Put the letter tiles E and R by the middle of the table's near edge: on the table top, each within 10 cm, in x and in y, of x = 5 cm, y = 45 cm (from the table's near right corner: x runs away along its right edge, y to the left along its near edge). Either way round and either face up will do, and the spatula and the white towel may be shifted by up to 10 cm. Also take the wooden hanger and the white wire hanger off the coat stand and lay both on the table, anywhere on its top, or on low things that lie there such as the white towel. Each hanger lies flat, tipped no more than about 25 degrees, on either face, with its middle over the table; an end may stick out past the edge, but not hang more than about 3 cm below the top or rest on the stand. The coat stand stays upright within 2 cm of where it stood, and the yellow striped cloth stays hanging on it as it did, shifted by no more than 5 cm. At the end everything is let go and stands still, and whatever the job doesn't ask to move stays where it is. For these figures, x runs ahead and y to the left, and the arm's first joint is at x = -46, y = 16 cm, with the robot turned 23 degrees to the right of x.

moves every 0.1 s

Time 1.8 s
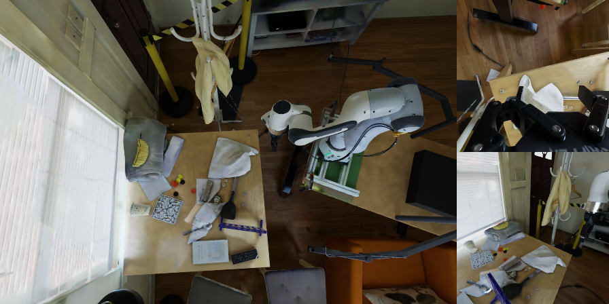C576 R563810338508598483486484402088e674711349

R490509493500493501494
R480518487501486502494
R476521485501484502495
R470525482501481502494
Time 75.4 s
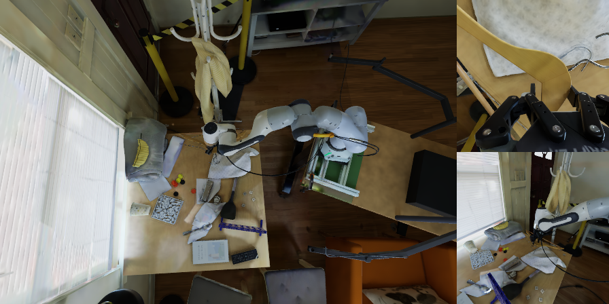C576 R474872347495600494461493408053e592769356

R495521499502495500490
R497520499502495499490
R500519499502496499490
R501518499502496499490
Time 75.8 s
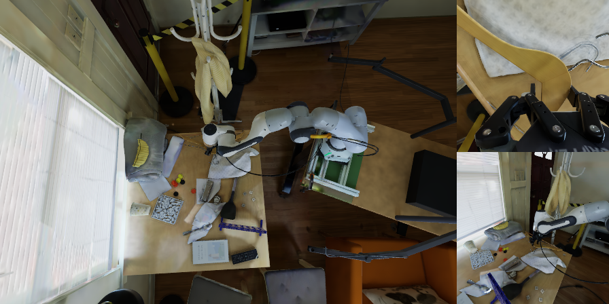C576 R472878347494600494462492408053e590775356

R502515500502496499490
R503514500503496498490
R503513500503496498490
R503511500503496498490
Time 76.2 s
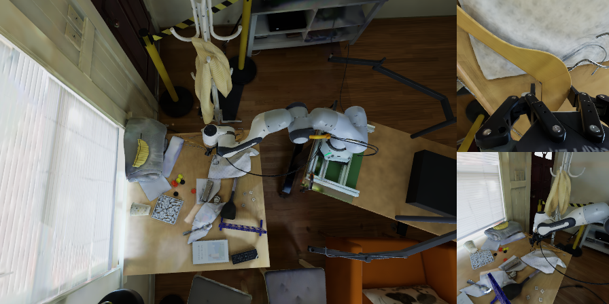C576 R472881346494600494462492408053e590777356

R503512500503496498490
R503513500502496498490
R503514500502496498490
R504512500502496498490
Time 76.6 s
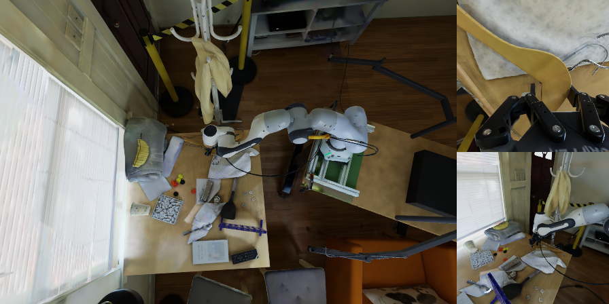C576 R472882347494600494462492408053e590778356

R504511500502496498490
R504509500502496498490
R504508499502496498490
R505507499502496498490
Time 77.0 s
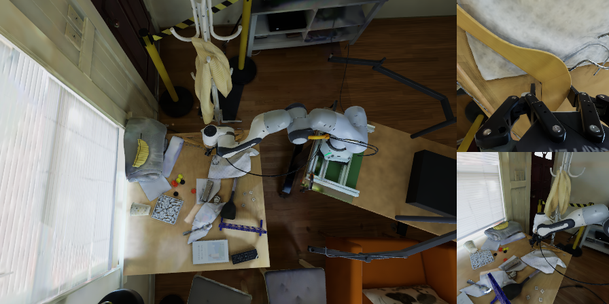C576 R472883347494600494463492408053e589779356

R505507499502496498490
R504506500502497498490
R504504501502498498490
R503502502
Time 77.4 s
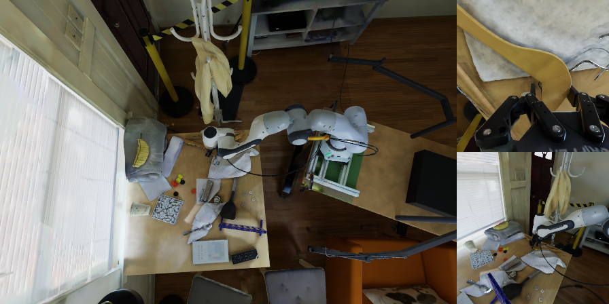C576 R472885346495600495465494406053e589780355

R503500502
R502498502
R501498501
R501498500
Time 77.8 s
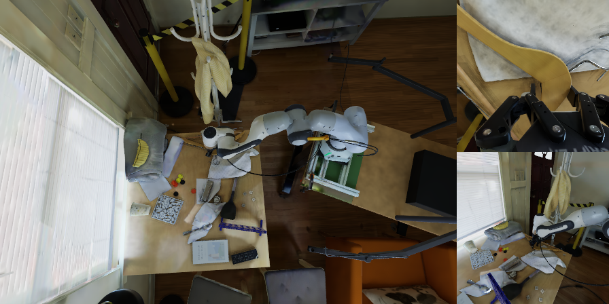C576 R473885347496600496466495406053e589781355

hold
hold
hold
hold
R500499499500500500523
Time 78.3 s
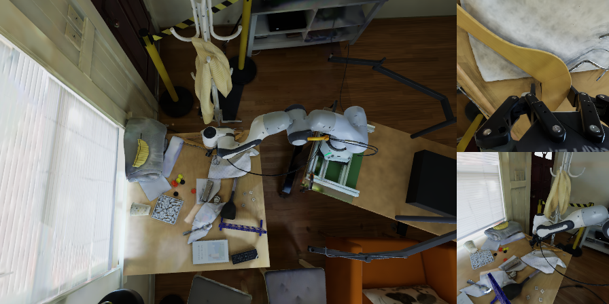C576 R473885347496600496466495406053e589781355

R500499499500500500523
R500499500500500500523
R501500500500501500516
R501500500500501500506
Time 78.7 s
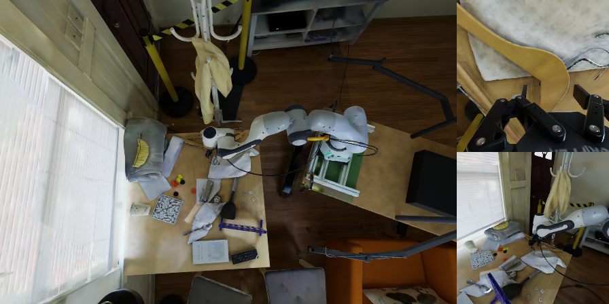C576 R472885346496600496466495406076e589781355

hold
hold
hold
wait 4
R503479499
